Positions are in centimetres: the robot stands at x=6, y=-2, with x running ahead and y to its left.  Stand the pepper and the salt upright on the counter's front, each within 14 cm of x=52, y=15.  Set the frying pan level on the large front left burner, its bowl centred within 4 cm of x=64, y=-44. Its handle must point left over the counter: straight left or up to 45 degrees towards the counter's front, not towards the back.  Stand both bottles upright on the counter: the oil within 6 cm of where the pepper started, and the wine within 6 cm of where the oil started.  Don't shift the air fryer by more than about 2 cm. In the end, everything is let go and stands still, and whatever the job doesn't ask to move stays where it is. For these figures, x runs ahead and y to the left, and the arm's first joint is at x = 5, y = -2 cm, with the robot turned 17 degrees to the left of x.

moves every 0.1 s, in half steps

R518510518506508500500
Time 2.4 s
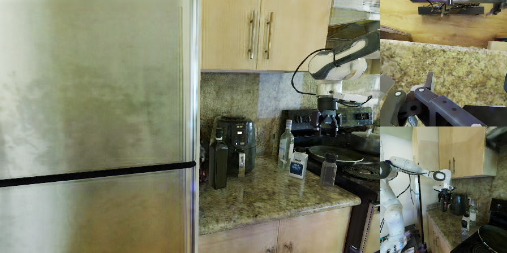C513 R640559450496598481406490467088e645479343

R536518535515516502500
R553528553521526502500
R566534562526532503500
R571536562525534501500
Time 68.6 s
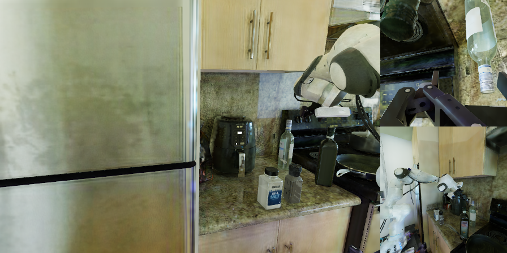C513 R659552513509576565401502512075e609487365

R458492561506494505500e529498533
R462490555506494505500
R462492553505494503500
R471490542505496503500
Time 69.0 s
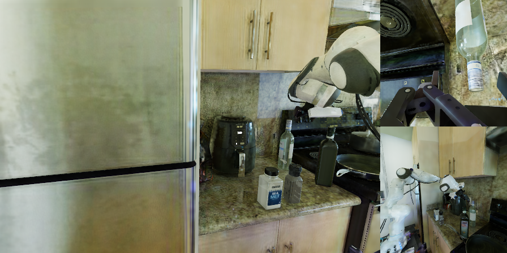C513 R653553520506575566400501508075e612487369

R474490537
R474490533504498501500
R474492531502496501500
R477492528
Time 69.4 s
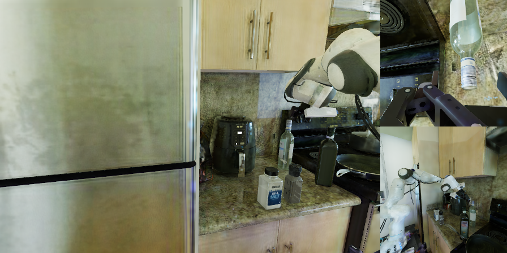C513 R650553523505575566400501506075e612487372

R478492525
R480492525
R480494523502498501500
R481494520
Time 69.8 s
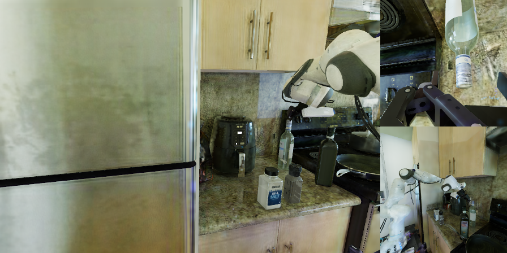C513 R648553526504575566400501505075e612488373

R486494517
R491494513
R493494511
R494494508
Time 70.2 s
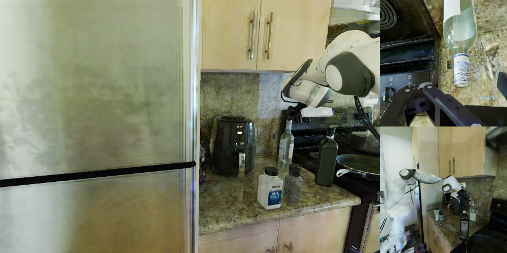C513 R647553527503575566400501504075e612488374

R494494508
R494494508
R493494506
R497496503
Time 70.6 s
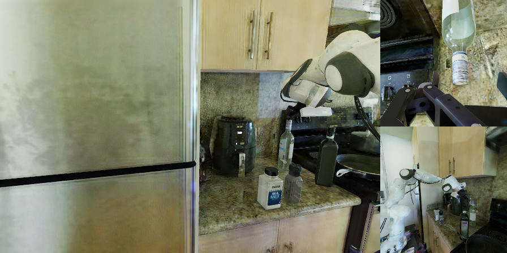C513 R647553527503574567400500504075e612488374

hold
hold
hold
hold
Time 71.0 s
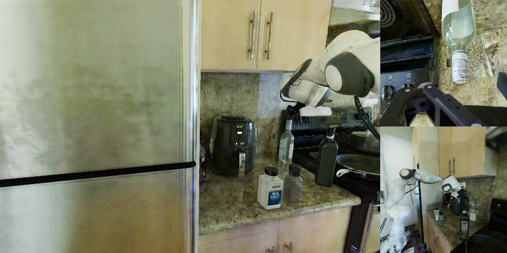C513 R647552528503574567400500505075e612488375

R499514519
R499528538
R500538556
R503542566
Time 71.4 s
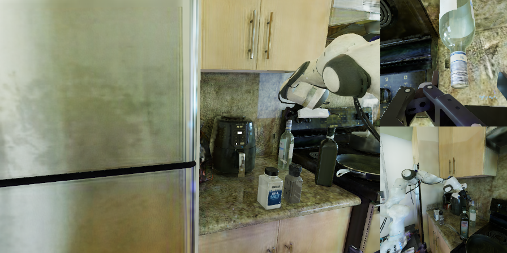C513 R646555532502574567400499505075e613490379

R507544571
R505548574
R504552576
R503552572499496496500
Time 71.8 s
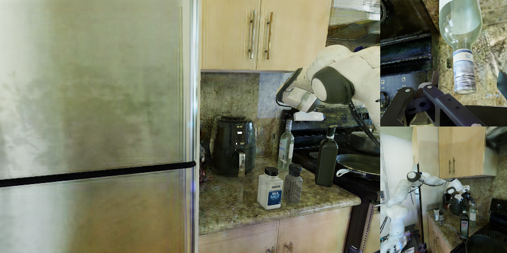C513 R647561541503574568400498507075e611495388

R503544558499496496500
R501532539497494497500
R497520524497494497500
R493510512498492499460
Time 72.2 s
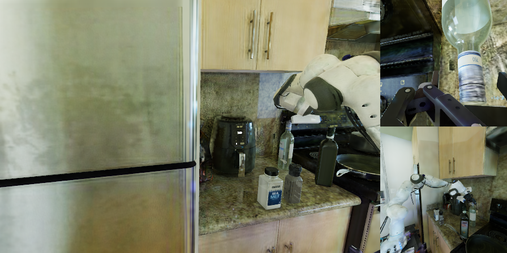C513 R648564546505574567400500508075e610500394

R492506509498492501460
R493508504498494501460
R493510504498494501460
R497510503499494498460
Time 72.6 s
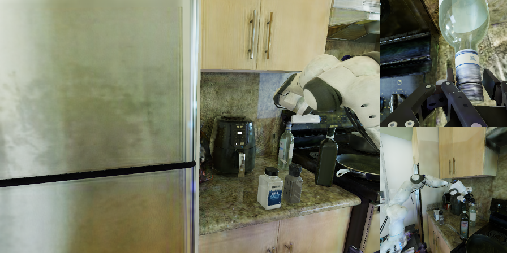C513 R647564547503574567400499506042e610500394

R499508502499496498460
R501506502499498498469
R500504500499500498472
R499504498499500498472
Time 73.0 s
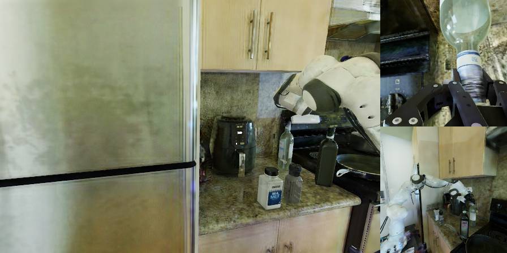C513 R647565547503574567400500504029e610501395

R499506498498500499472
R501506498
R501506498
R501506496
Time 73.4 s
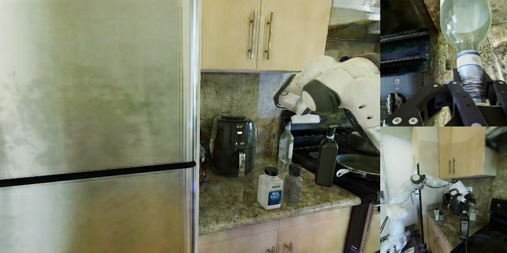C513 R647565548503574567400500504029e609501395

R501506496
R501470496
R499434496
R499436496
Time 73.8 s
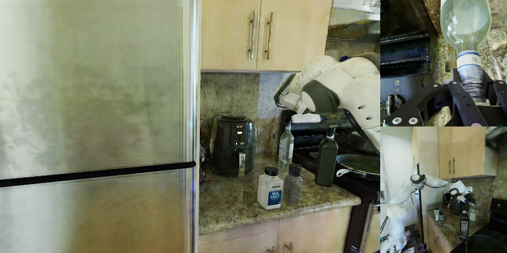C513 R647565547502575566400500503029e609501395

R499436502
R500440508509504502490
R501444510509506502490
R501444510509506502490
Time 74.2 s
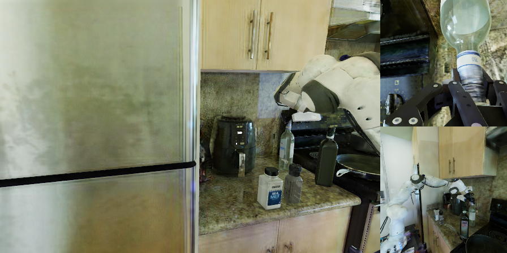C513 R647563546503577564400501503029e608501394

R501444510509506502490e517482489
R501448510509504502490e517484489
R500460506507502504490
R498476501506500505490
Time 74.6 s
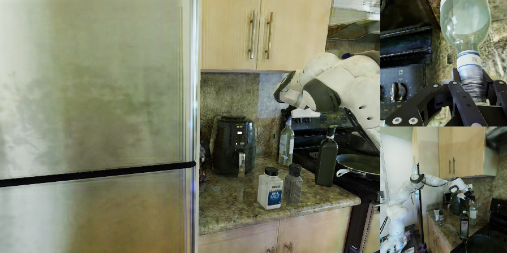C513 R647557547504575566400501505029e609500394

R499490498
hold
R498510499
R499512498
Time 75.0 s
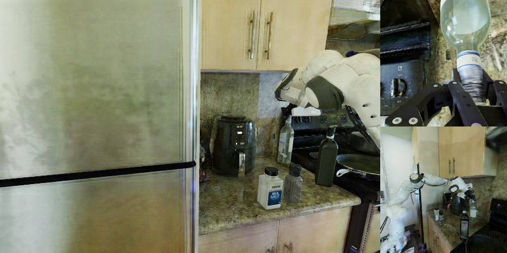C513 R647555548503574567400500505029e610499393

R501512498
R503508497
R501502498
hold
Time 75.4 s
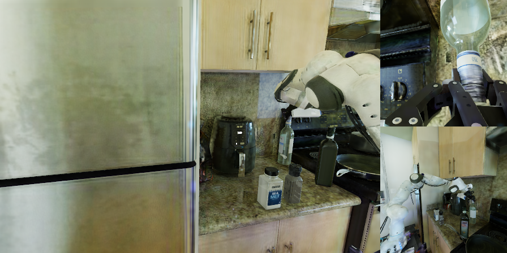C513 R647557547503574567400500505029e610499393

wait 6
R478500482500496500490
R458500463500492500490
R435498444500488500490
R423498431500486500490
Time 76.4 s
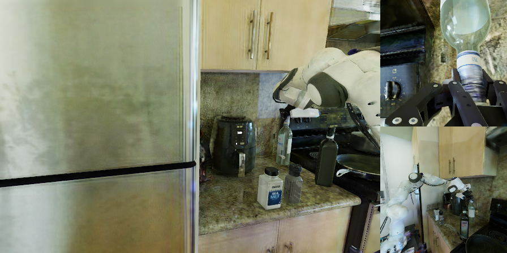C513 R641556544502574567400500502029e610497389

R421498423500484500490
R426498420498484501490
R430498421498484501490
R435498421499484502490
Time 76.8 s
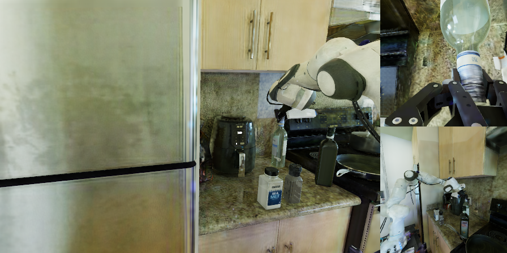C513 R631556535498574567400501496029e610491380

R435496423501486502490
R433496424501486504490
R432496426501488504490e552462430
R431494429502488506490e547468434
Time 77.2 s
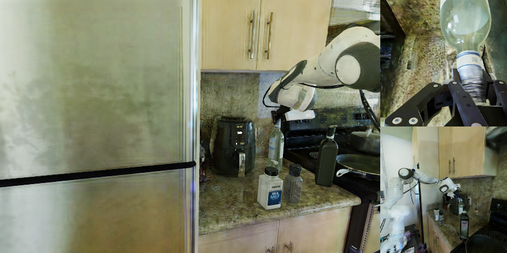C513 R619557523493575566401502486029e615486369

R431492431502488506490
R432490433502490506490
R436484438503490503490
R439474441506490500490
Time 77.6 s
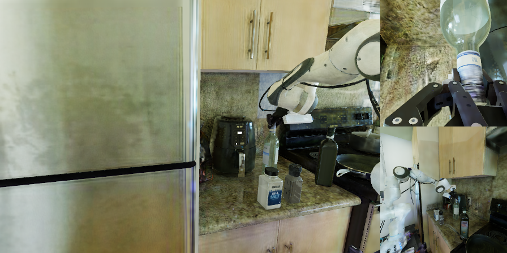C513 R609560513486576563402498480029e618483361

R441464442510490497490
R445454441511490497490
R448446438511492495490
R448442436511492495490
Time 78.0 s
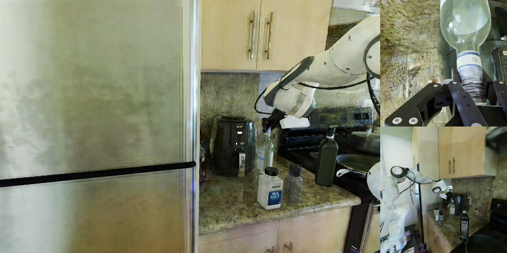C513 R597563502480577561404496472029e616483353

R446438432511492495490
R446436432511490497490
R443436434511490497490
R439434437512490498490
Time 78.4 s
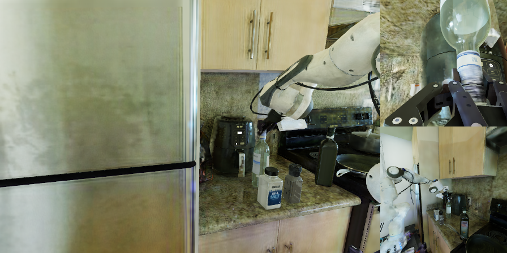C513 R588564492477578559406497466029e611484344

R435434442514490498490
R430434448514488498490
R424432456513488500490
R420432463513488500490
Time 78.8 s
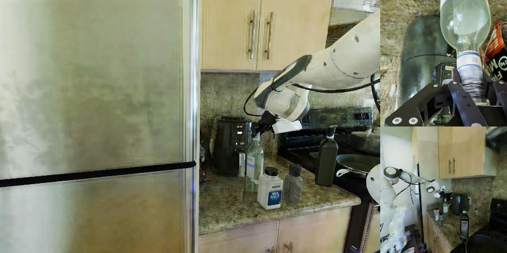C513 R578564484474578557408499460029e609485337

R414434478513488502490
R411436487511488503490
R404436501512488505490
R398432514512488507490
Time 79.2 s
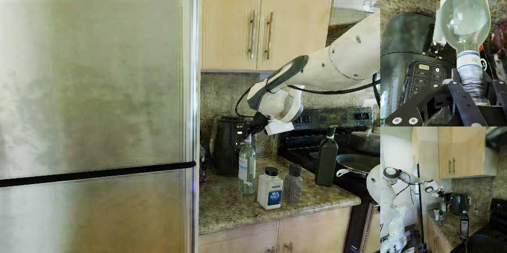C513 R564564479470578555412501452029e607486335

R394432530511490507490e474508516
R396434544511490507490e474506533
R400434555511492507490
R401436559511492507490
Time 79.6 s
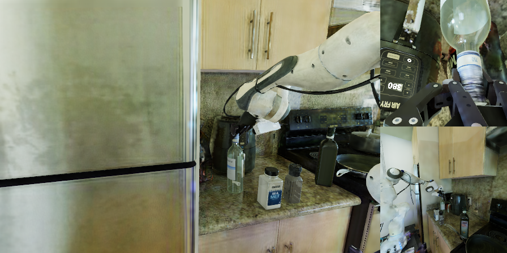C513 R550564480466578553417501445029e605487339

R403438560509492508490
R408442557509494508490
R425444549509496508490
R446460543509498508490
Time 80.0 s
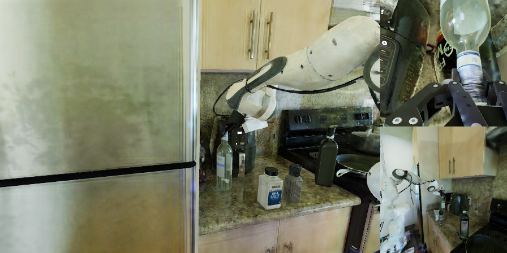C513 R538563484462577552420500440029e603487346

R461474537508500506490
R472486531507502504490
R479486527506502505490
R485484525507502504490
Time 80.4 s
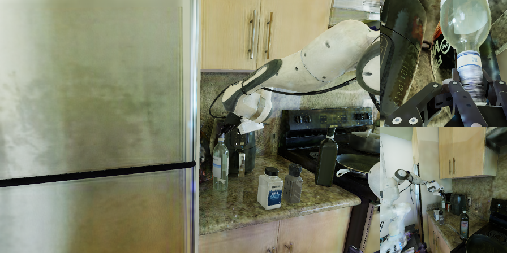C513 R535565486461576552420500440029e602487350

R487488520506502505490
R491494517506502505490
R492500515
R495506512
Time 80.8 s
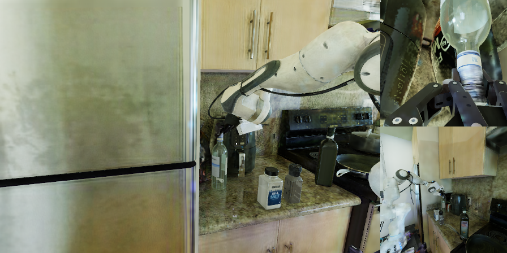C513 R534565487461574554419500441029e602487351

R497506509
R498506509
R500506506
R500506506
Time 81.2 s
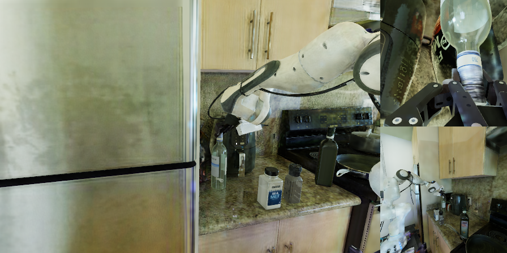C513 R534565488460574554419500441029e602487352

R499506504
R499508504499498498532
R499508504499500498532
R501508502499500498532
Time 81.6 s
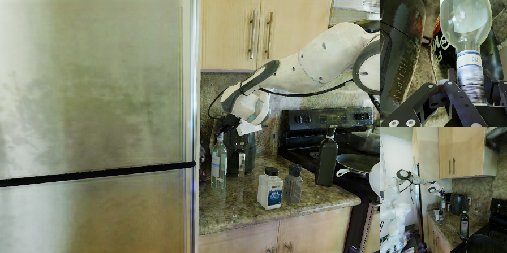C513 R534565488459574554420499441038e602488352

R501504502499500498523
R501502504499500498513
hold
hold
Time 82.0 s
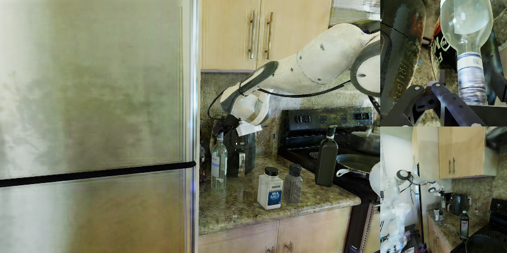C513 R534566488460574554420500441061e601488352

hold
hold
hold
hold
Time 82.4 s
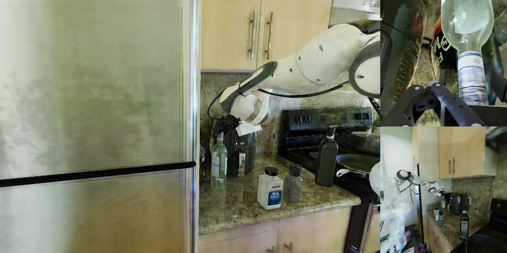C513 R534566489460574554420500440061e601488351

R510480484500500500528
R521460471500500500528
R535436450500500500525
R544426431498502501515
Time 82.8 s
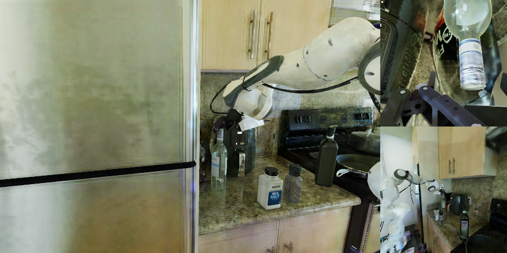C513 R536558486459573555421501439085e603487347

R547434426496502499506
R548444429495504497500
R539470449497506497500
R530492466499508496500
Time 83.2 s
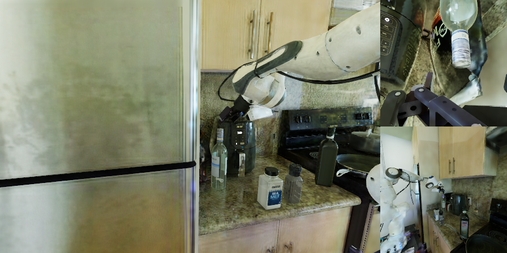C513 R540547479457573553422500438089e606486336

R522510477497508497500
R516518485498508499500
R515516487496508499500
R514514490496506501500
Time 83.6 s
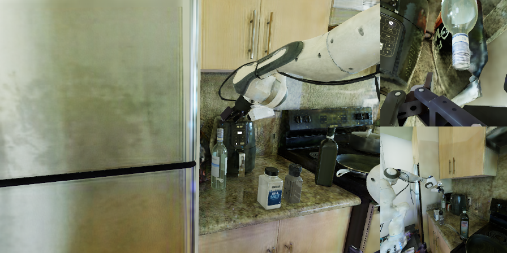C513 R542548477459574554421501439089e606487333

R510512491496506501500
R507508494
R504504499
hold
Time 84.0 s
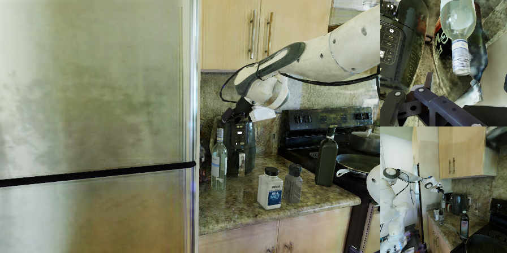C513 R543549476460574553419499441089e606487332

hold
R499498502
R499498502
R499498502
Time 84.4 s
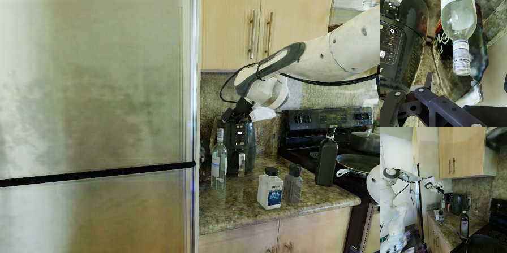C513 R543549476460575553419500441089e606487332

R499498502
hold
hold
hold
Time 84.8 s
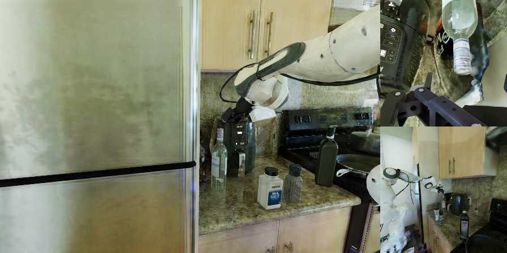C513 R543549476460574554419500441089e606487332

hold
hold
hold
hold
